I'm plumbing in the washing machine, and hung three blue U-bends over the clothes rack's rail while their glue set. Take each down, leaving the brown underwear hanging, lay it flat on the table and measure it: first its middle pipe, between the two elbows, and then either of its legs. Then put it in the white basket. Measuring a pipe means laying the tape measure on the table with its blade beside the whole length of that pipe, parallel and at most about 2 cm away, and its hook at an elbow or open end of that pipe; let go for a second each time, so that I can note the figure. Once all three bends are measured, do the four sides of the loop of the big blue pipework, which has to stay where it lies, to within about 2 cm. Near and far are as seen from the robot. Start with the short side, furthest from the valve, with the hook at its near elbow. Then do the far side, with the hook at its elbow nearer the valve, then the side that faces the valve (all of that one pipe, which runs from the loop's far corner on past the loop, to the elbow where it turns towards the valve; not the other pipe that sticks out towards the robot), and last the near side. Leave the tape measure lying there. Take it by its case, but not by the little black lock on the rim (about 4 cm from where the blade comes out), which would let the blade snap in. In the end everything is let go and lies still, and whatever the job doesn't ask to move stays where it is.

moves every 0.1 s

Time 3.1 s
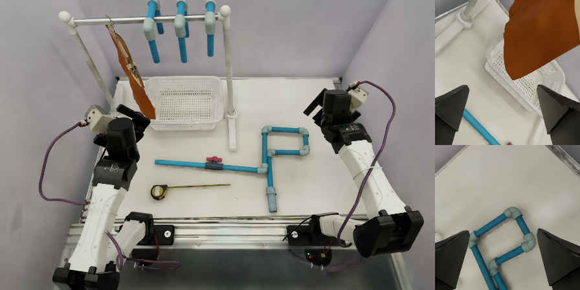C561 R592678380537552577580526445087 L428670365462533586566444550086

R486503495499493499500 L501487502502506503500
R473507490499487497500 L502474503505512507500
R456511482498478495500 L503457505508520512500
R444511477499471493500 L505439508512526515500
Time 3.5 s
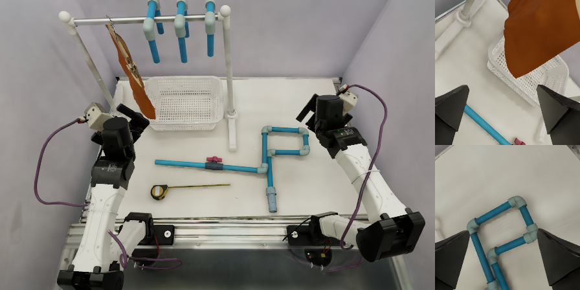C561 R584682376527554579586522455087 L427669366468534589572448546086

R441508477500468492500 L509423510516531517500
R440507478501467492500 L513417511518534519500
R440508480501467492500 L518419512518537520500
R439508480501467492500 L521426513516538520500
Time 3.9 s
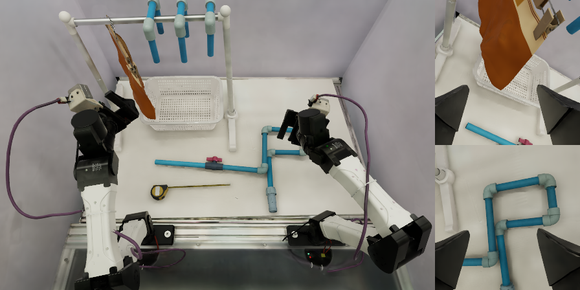C561 R564687368503556583598515486087 L426649368487519597587454520086

R438508480501467493500 L522433517515539520500
R438507480502466493500 L524437518515540521500
R437509480502466493500 L526442521516540521493
R436511480501466493500 L527447523516540521493
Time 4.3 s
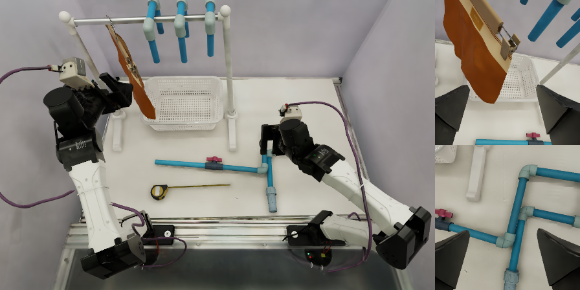C561 R545691361479559578598509520087 L428636376518512598593466487082

R435513480501466493500 L527455528515539520489
R435513480501466494500 L526460531515538520493
R434510480501466495500 L526466536515538520488
R433507480501466495500 L525474540514537520492
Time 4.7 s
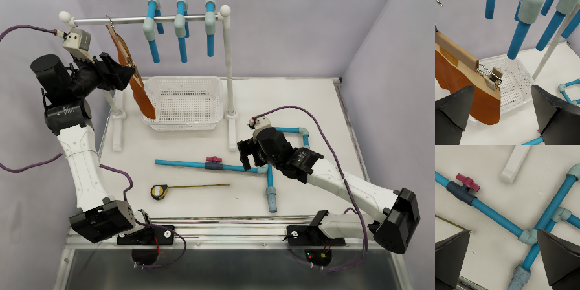C561 R527699352461566564586502550087 L432628390548509587587481454069

R431503481502465496500 L523482537511533518489
R428496482503464499500 L524490531508530516494
R427494482503464500500 L520494514506521511495
R426495480502464500500 L515495500504514507500
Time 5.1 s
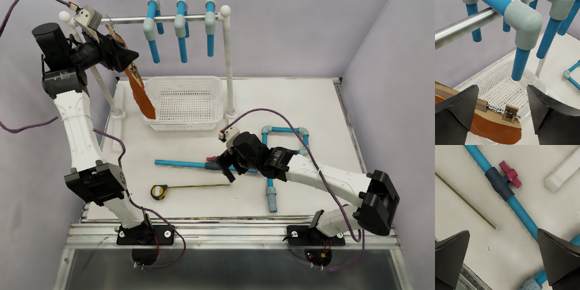C561 R511705346449572548568500573087 L435625403566510575575495435061

R426497479502464500500 L512497490502508503500
R427498477501463499500 L510492490503506502500
R428500476501463499500 L508491492503505502500
R429502475500463498500 L507491493503504501500
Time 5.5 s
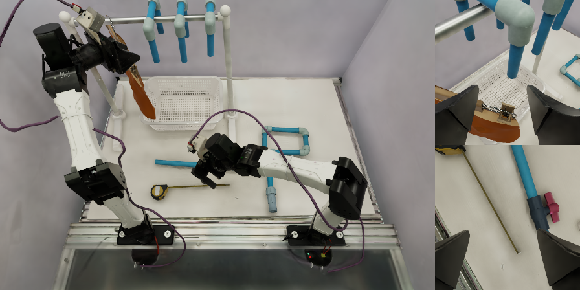C561 R487708340439575525537499593087 L437626401569511571572497431060

R430508474500465498500 L506492494503503501500
R431512474499468497500 L504496497
R432517477499473497500 L503497499
R432519480499478498500 L502497499
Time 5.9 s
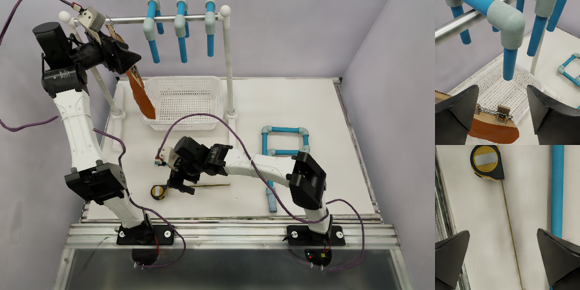C561 R464715334437578506510500600087 L438625400571511570570498429060

R435522485500485499500 L500497499
R438524489500490500500 L500498499
R447520492500494500500 L499497499
R455516494500496501500 L499498499
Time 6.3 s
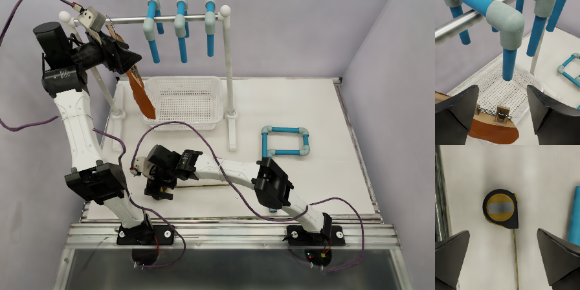C561 R446723331438578500501501600087 L438625400571511570570498429060

R474507496 L500498500
R488499498 L500498500
R497493499 L500498500
R496489501
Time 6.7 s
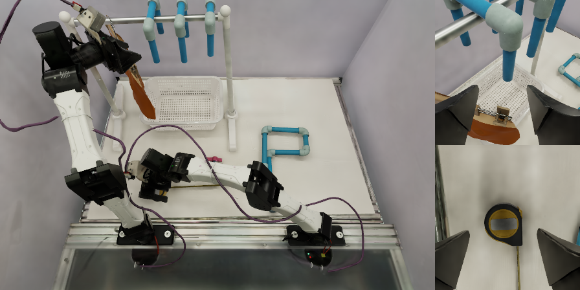C561 R441728330439579498499501600087 L438624400571510570570499429060

R495489501
R495491501
R496493501
R498497501
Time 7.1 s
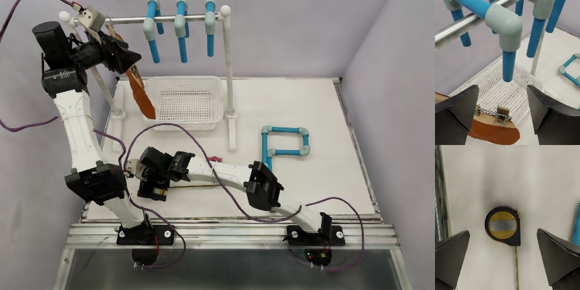C561 R440725330438578499499501600087 L438624400571510570570499429060

hold
hold
hold
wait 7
R498510499500499500494 L510504507
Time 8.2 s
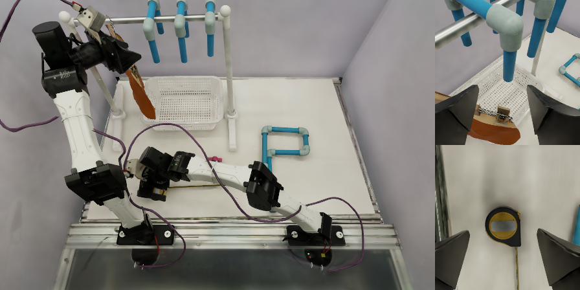C561 R440725330438578499499501600086 L438624400571510570570500429060

R497521499500499500494 L521506514
R496532500500499500493 L532509523499501500490
R495541500 L536511528499501500490
R496540500 L526511529499499500493
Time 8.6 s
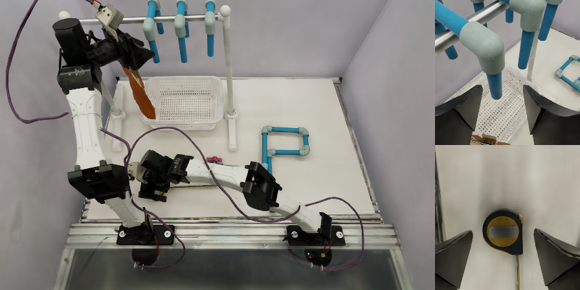C561 R439733330438579498498502600079 L450625404574510567567500426051

R496533500 L516512530
R496519501 L504508523499497499500
R496508501 L498502516500497499500
R497503501 L496497509
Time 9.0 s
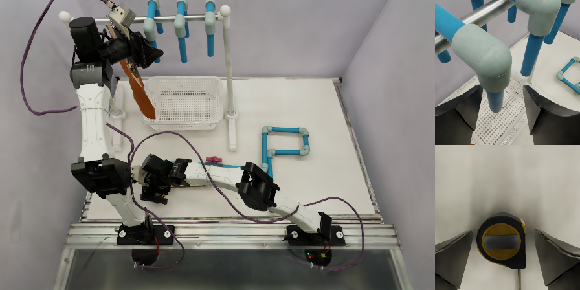C561 R438738330438579498498502600079 L453629409573512568568498427051

R499504500 L497495507
R500505499 L497497506502499500460
R500504499 L498497506502499500460
R500502499 L498499506501499500461
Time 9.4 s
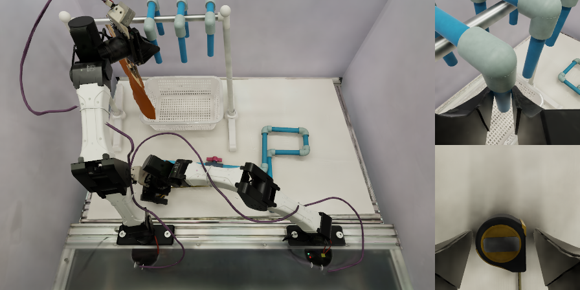C561 R439739330438579498498501600079 L453628409572511568569499428021

L498500505500500500480
L498500503500500500480
R499497500 L499500501500500500480
R500498500501500500460
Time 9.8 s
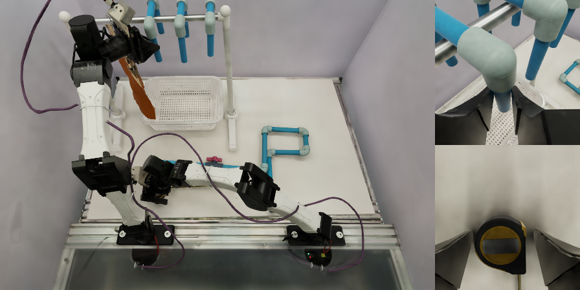C561 R438740330438578498498501600079 L453628411572511569569499428021

R501498500501500500460
R501498500500500500463
R501498500500500500476
R501498500500500500476
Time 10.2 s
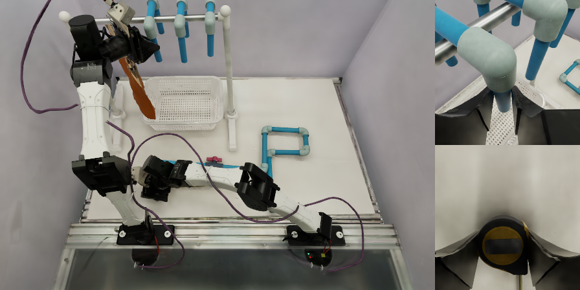C561 R438740330438578498498501600055 L453628411572511569569499428021

R501498500500500500476
R501498500
R501498500
R501498500
R501498500
R504483500 L500486498504500501490
R506468500 L500472497508500501490
R517453501 L501456491514499501490
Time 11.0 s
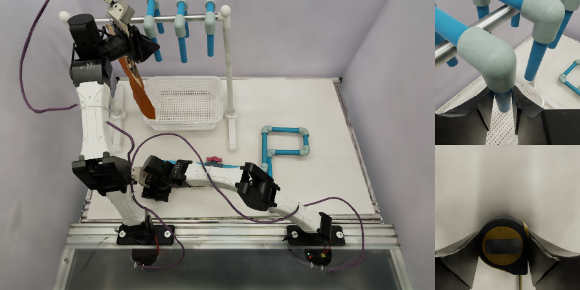C561 R440740330439579497498502600055 L453625410572510569569500428021

R524438502 L502444487521498502490
R541434505501500503490 L503440482525498503490
R554437507502500505490 L503430476530497504490
R570451512501500505490 L504424464531497504490
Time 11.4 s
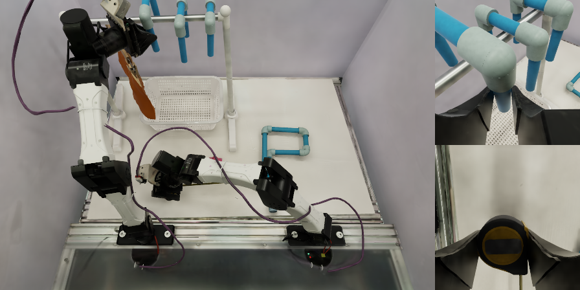C561 R456726327443582496497503600055 L453615408571501571570510430021

R573461519501500506490 L505424456530498503490
R572470523502499508490 L506435447522500502490
R572476522502497508490 L506447442515501501490
R573481519502495508490 L505464439508500502490
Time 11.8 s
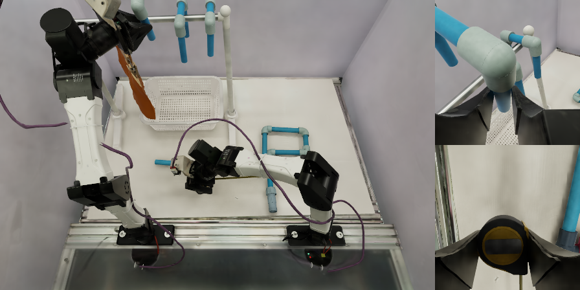C561 R484720331443582496498503600055 L455597393571489569569525432021

R573483518502494508490 L504475436503499503490
R574485518502493508490 L501489434499496506490
R576488517502492507490 L499499434496493508490
R578490515501491505490 L496508436495490511490
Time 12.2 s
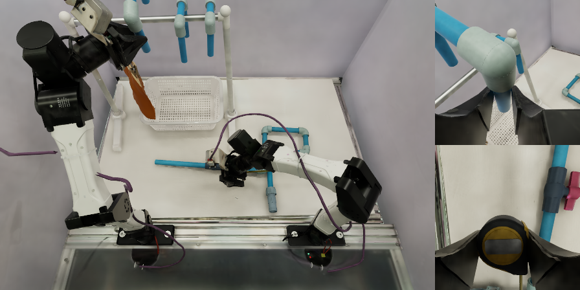C561 R511717337439579497497501600055 L456593373570492571570527434021

R582494510500490503490 L494515437494488512490
R584496507498490502490 L489529442491486514490
R586499503497489502490 L485542448488484516490
R586499500496488501490 L481559460486483518490
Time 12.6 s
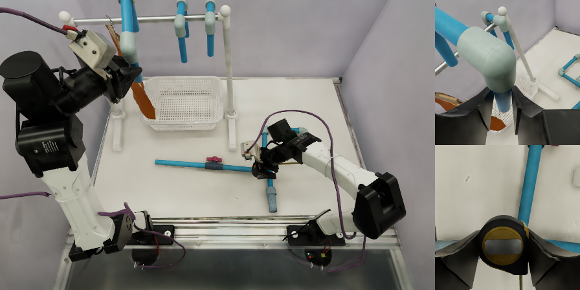C561 R539716344439579499496498600055 L455598353562504578574531440021

R585500497496487502490 L478571470483483519490
R573507492495486502490 L475580479482483519490
R561512491495486504490 L473582485482483520490
R540525490495487505490 L473580486483485521490
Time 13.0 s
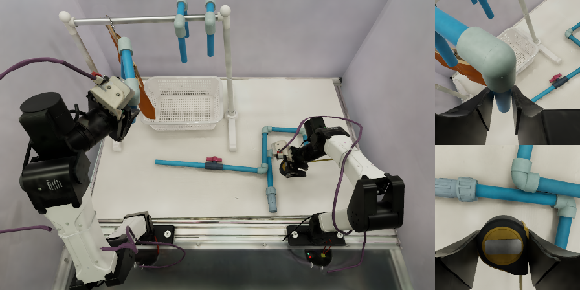C561 R564719345441580496491499600055 L449621342546528584578532446021

R527534492496490505490 L472575487485485522490
R516540491496492505490 L470572489486484522490
R511543492496495505490 L470570489487483522490
R506536498498497505490 L468567489488482522490
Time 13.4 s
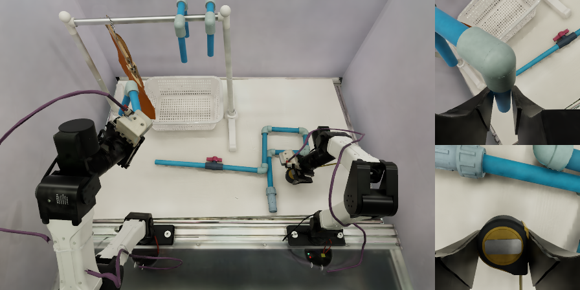C561 R571732342440579489484501599055 L445646335532551580576537446021

R502528502499499504490 L465565491488479522490
R499514503499499504490 L463565494487476522490
R498506502498500503490 L463566496487473522490
R498502499497501503490 L464565499486472523490
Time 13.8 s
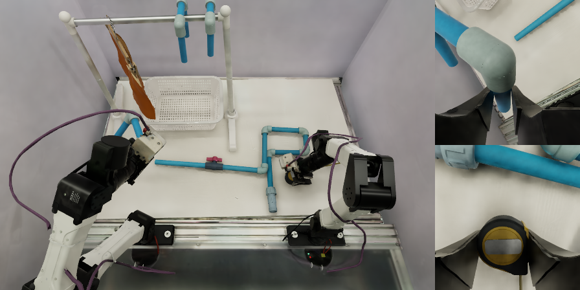C561 R571737344440579490481498598055 L438669330510569571573544448021

R498501496495502503490 L465562499487471524490
R498501495494502503528 L466558501487472525490
R497501494494502503528 L469556503487473526490
R497500494494502503526 L472556505486475526490
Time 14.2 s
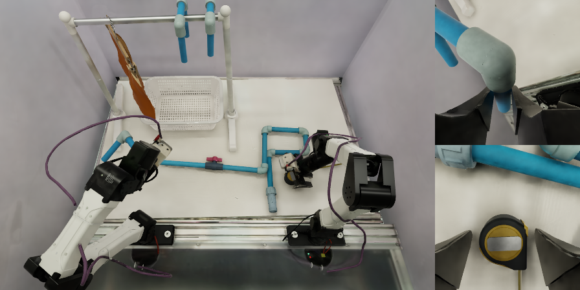C561 R571737344439579490482498598081 L431690329478580555573551455021

R498499494495501503500 L473555505487476527490
R499484495496501502500 L474554507488478526490
R499470498 L475553508490478526490
R499459501499508499500 L477556509495483522490
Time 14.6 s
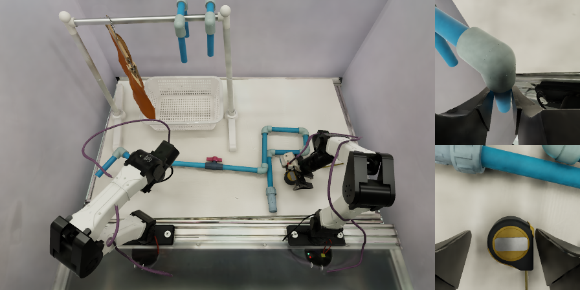C561 R571735343437577487483503599082 L426709329450581530568558456021

R500453503499516496500 L480559511499488518490
R500462501496530492500 L484554511505494512490
R500474500493542490500 L488543514509498508490
R501485501490552487500 L491524514510500506490
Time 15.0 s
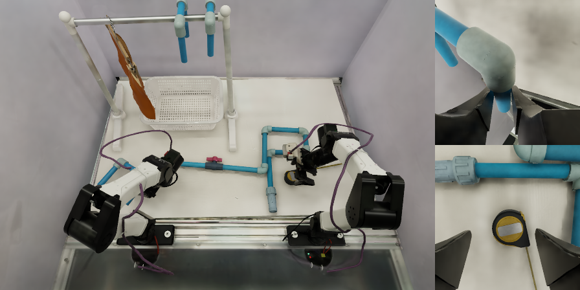C561 R571723343440580502508504600082 L423728329443578523567561459021

R503493503489558485500 L492508513508500506490
R506496506489563483500 L492497509505501507490
R508497511491565483500 L490494504502501509490
R510497512493567482500 L488494500500501510490
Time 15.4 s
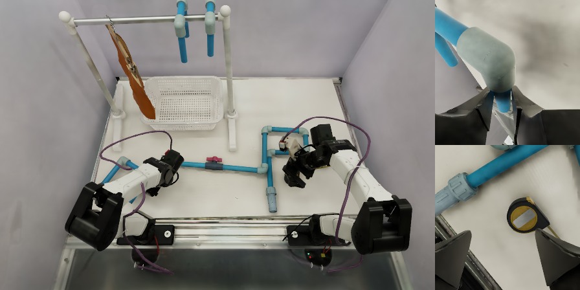C561 R570721340457589516556513582082 L424730332444578528569562463021

R511496513494569482500 L487493499499501510490
R512497514497570484500 L488494498499501509490
R511495516501571485500 L491495498499501507490
R510495520506572487500 L493497497499500505490
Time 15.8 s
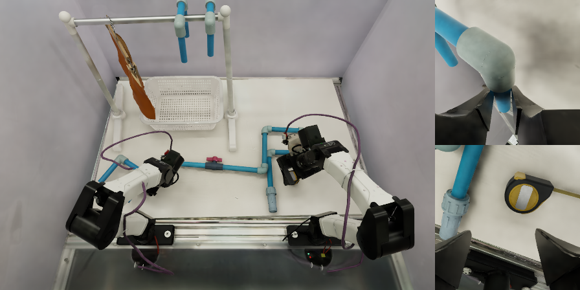C561 R571722338484596522593507536082 L422729333440575529565566463021

R509495521509571488500 L496498497499500503490
R508497521511571490500 L498499498
R509498520513571491500
R508498519515571491500
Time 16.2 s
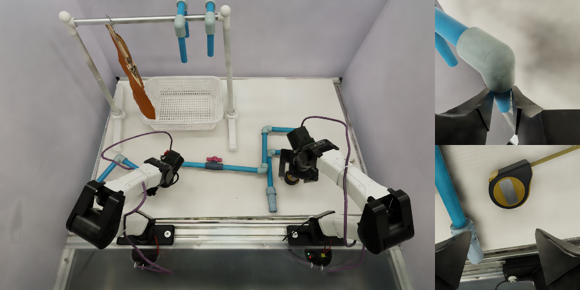C561 R571723339506597523599498484082 L421729333438573529563568463021

R508498518516570490500
R508497518516569490500
R509497517516567489500
R509497516516561490500
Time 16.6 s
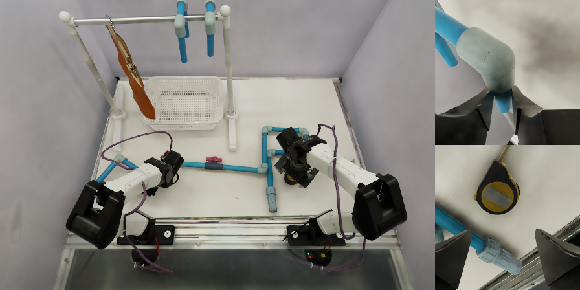C561 R571725340527595517571492430082 L421729333438573529563568463021

R509497514515555489500
R509496513514546490500
R509494513513538490500
R509493512512525492500
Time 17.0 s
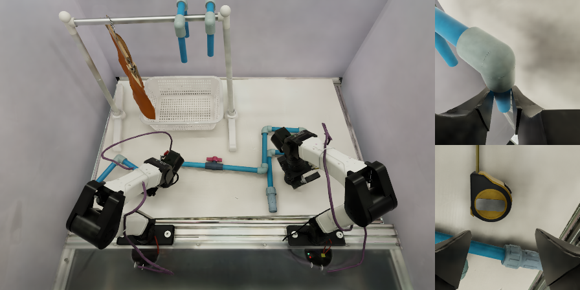C561 R571727340538592504529492404082 L421729332438573528563568462021

R509492511511515492500
R508492511510507493500
R508492512509503493500
R507492512508501493500
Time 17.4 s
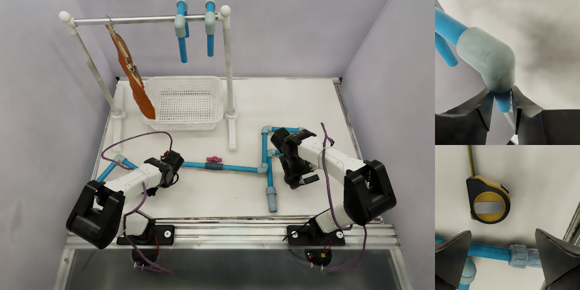C561 R571727340540592502519494402082 L421729332438573528563568462021

R507492511507500493500
R507493511507500494500
R507495509505500495500
R506497506504500496500
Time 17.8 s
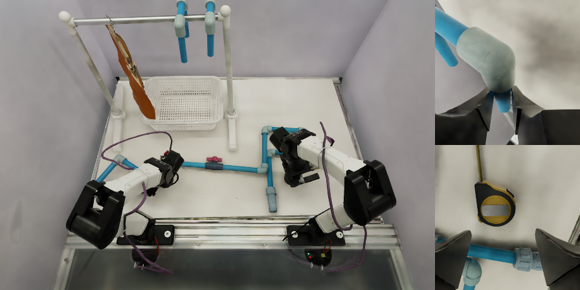C561 R573726342544590506519498402082 L421729332438573528563568462021

R504497504502499497500
R501498502
hold
hold
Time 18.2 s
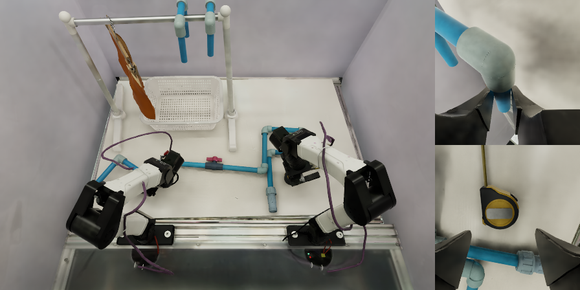C561 R573725343546589508519500402082 L421729332438573528563568462021

R499501498
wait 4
R501511500 L500512499497501500490
R502522502500501501500 L500523497493502499490
R502534503 L500528497493502499490
R503544503 L502528500495502498490
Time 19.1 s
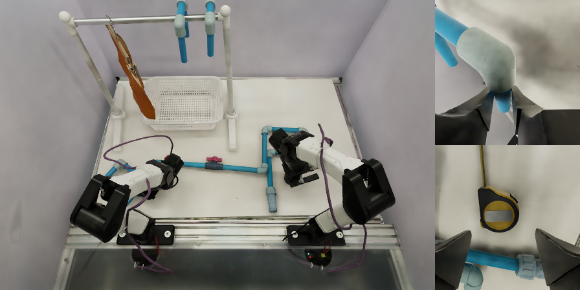C561 R573729343546588508519499402082 L420734330438575523562565456021

R502540505 L504518505
R501533506 L504510507502501498490
R500521507 L503505507
R500514504 L502504505
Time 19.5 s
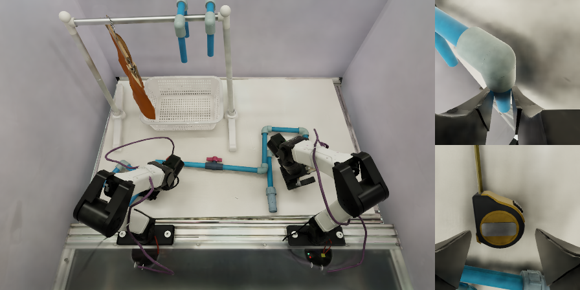C561 R573737344546589508519500402082 L421737331439576524563564456021

R501509502 L500503503501500500516
R503509499 L499502503500500500516
R503508498 L497499504500500500517
R504508498 L495497504
